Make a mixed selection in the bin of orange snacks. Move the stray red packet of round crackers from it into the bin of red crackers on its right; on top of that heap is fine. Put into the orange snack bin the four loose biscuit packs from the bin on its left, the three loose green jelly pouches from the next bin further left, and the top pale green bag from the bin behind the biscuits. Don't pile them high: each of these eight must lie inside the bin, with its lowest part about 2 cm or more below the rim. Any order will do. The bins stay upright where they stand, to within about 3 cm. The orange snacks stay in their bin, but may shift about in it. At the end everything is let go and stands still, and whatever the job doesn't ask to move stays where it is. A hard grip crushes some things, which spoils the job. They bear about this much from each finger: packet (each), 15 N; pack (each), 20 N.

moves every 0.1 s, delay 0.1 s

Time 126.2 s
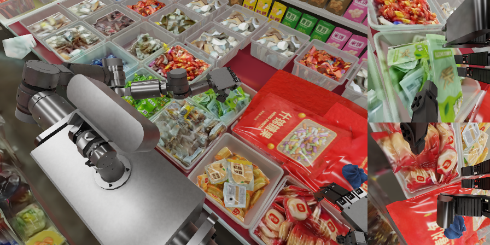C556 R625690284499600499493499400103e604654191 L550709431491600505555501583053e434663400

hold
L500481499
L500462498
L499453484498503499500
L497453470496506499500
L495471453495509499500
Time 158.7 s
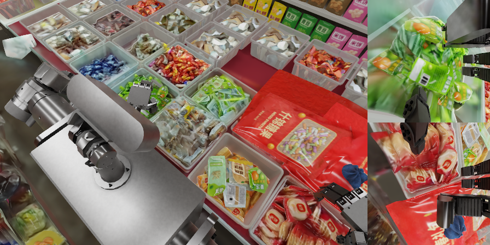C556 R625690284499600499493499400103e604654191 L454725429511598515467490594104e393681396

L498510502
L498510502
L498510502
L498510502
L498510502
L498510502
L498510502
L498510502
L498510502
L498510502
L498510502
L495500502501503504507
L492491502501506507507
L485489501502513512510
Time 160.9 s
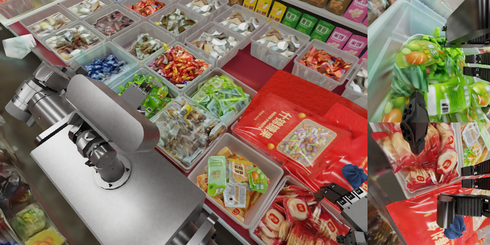C556 R625690284499600499493499400103e604654191 L443728430485597521508480598119e377669407

hold
hold
hold
L502501501499503499500
L504502502498506499500
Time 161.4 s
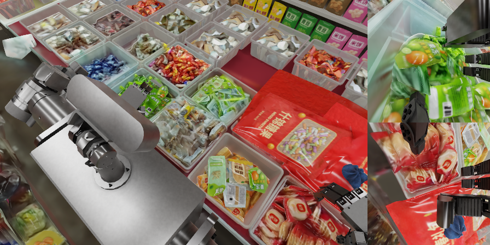C556 R625690284499600499493499400103e604654191 L444728429487597521510481598119e376668407

L504502502498507500500
L503502502497507500500
L502502501498504500500
hold
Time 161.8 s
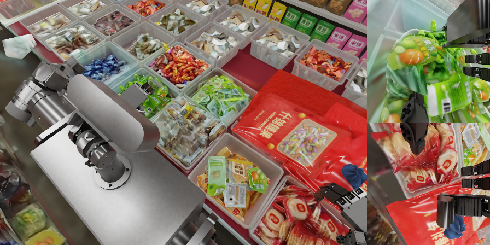C556 R625690284499600499493499400103e604654191 L445729431489598519518483597119e374665409

hold
hold
L500500498502500500495
L501501495503501499495
L501501494504502498491
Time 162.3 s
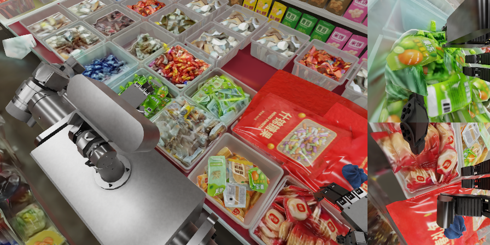C556 R625690284499600499493499400103e604654191 L445729430489597522518480596117e374666408

L500501495504503498491
L500501496502502499491
L500501498501500500491
L500501499501500500491
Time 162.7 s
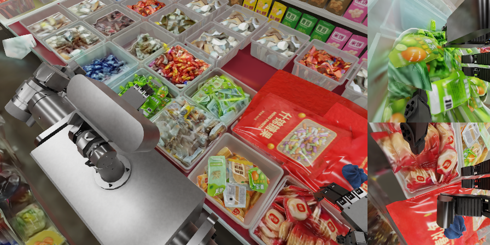C556 R625690284499600499493499400103e604654191 L445729428491596525520477595096e374667407

L500500499501500500491
L500500499500500500491
L500500500500500500491
L500500500500500500491
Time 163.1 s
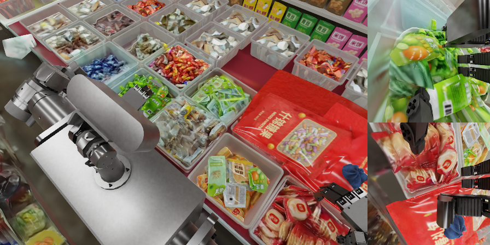C556 R625690284499600499493499400103e604654191 L445730428491596526520476595083e375668407

L500500500500500500491
L500500500500500500491
L500500500500500499505
hold
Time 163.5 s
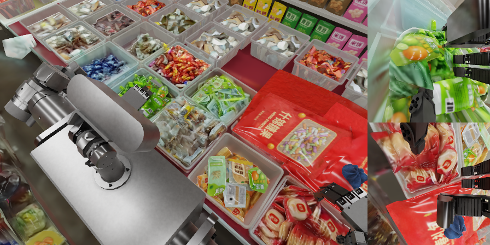C556 R625690284499600499493499400103e604654191 L445730428491596526520476595066e374668407

hold
hold
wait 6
L500498499501500500523
L500497498503500499523
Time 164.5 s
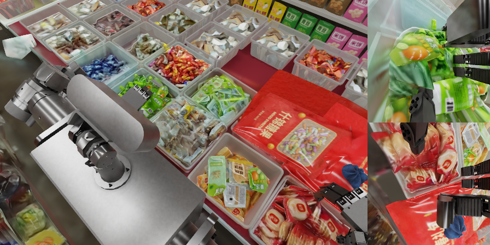C556 R625690284499600499493499400103e604654191 L445729428492596526520476595076e375668406

L500497498503500499531
L501497498502500499522
L504497501499501500523
L506497503496502502516
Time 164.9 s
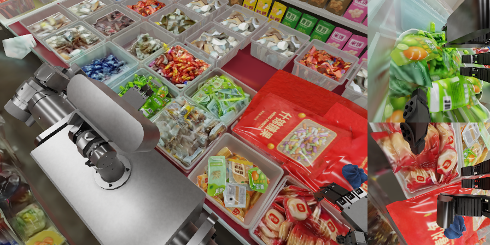C556 R625690284499600499493499400103e604654191 L446728427493596529520473594110e375668406

L506501503495503502509
L505505501495503501500
L503506501495502502500
L502506501494501503500
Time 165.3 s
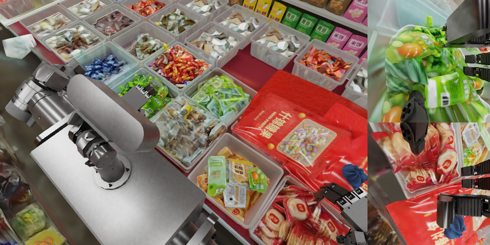C556 R625690284499600499493499400103e604654191 L448729428491597522524481595118e374665409

L501503501496500502500
hold
L497505499
hold
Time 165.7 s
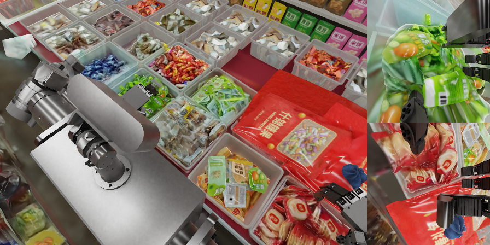C556 R625690284499600499493499400103e604654191 L449729428491598519525484596118e374663410

hold
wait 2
L499499501498503500500
L498496502497505501500
L497498504498507500500
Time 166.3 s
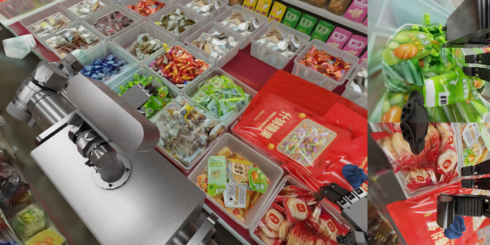C556 R625690284499600499493499400103e604654191 L448728428491598517528486595119e372661411

L497501505498508499500
L498502504500505500500
L499503502
L500502501
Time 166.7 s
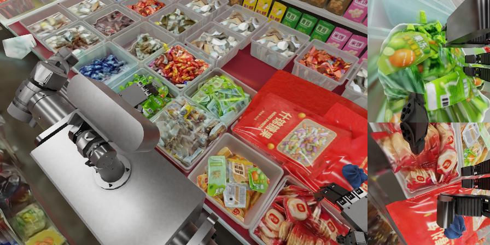C556 R625690284499600499493499400103e604654191 L448729430494598516535487593119e370656413

hold
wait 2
L499501500502500499500
L499500499504500497500
L499500499503500498500
